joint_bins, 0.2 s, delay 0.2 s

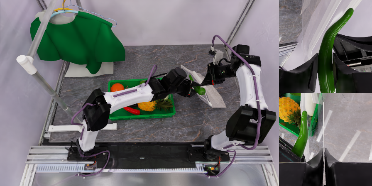R joints -14 85 82 -69 -38 -25, 297 -277 214, 37 55 -75, 40 -82 -41, 1. L joints -62 115 97 -15 -2 -116, 260 -234 228, 42 -72 -54, 61 -21 76, 26. Camera -178 10 942, 50 3 -87, 1 -100 -3

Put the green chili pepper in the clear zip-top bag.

128 128 128 128 128 129 0 129 126 118 137 129 129 0
